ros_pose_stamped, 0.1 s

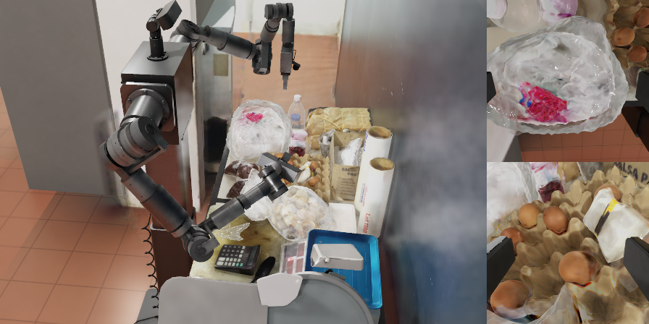R 443 67 185, 22 85 -48, 90 -37 -24, 63. L 420 401 371, 0 -2 -100, -3 -100 2, 80. Camera 449 -1623 1348, -8 82 -56, 99 10 0
right_pose: {position: {x: 0.4431, y: 0.0667, z: 0.1847}, orientation: {x: -0.746, y: -0.426, z: -0.357, w: 0.367}}
right_gripper: {position: 0.0627}
left_pose: {position: {x: 0.4198, y: 0.4006, z: 0.3715}, orientation: {x: 1.000, y: -0.017, z: 0.001, w: 0.008}}
left_gripper: {position: 0.0800}

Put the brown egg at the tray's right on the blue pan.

right_pose: {position: {x: 0.4349, y: 0.1147, z: 0.1707}, orientation: {x: -0.729, y: -0.538, z: -0.281, w: 0.315}}
right_gripper: {position: 0.0618}
